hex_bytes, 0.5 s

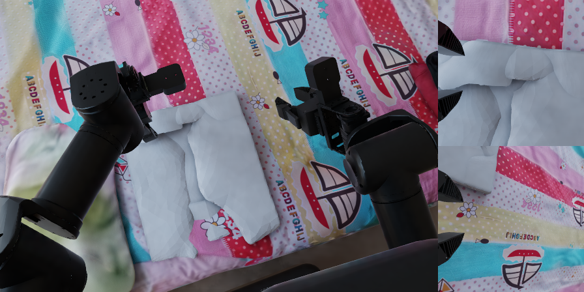R 157 790 365, -35 72 60, 87 2 49, 40. L -167 860 325, 11 99 2, 34 -2 -94, 45. Camera 929, 0 95 31, 100 0 0

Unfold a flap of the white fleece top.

78D55D84177B7198789395617EC6C77FF8A0828843
